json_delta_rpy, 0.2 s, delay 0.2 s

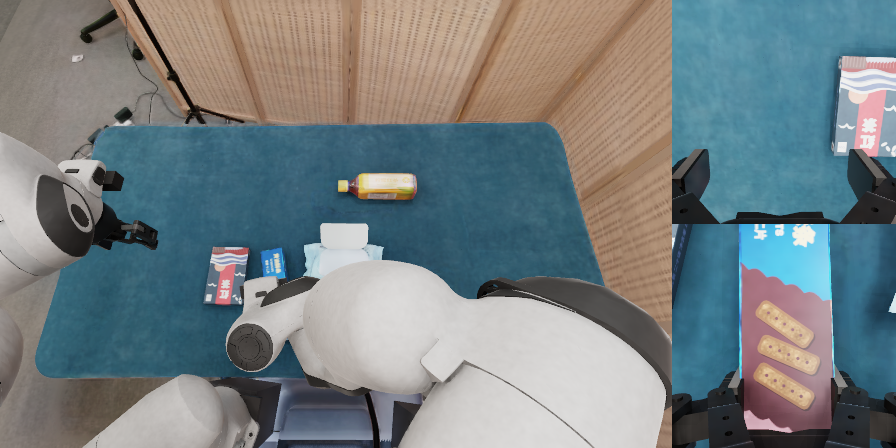R 256 161 36, 30 10 -95, 31 -95 0, 45. L 317 444 222, 0 0 -100, 13 -99 0, 85. Camera 156 -5 867, 37 7 -93, 14 -99 -2

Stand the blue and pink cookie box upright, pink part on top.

{"right": {"position": {"x": 3.6, "y": 2.2, "z": 19.9}, "rotation": {"roll": -0.5, "pitch": 2.8, "yaw": -0.9}, "grip": 0.05}}
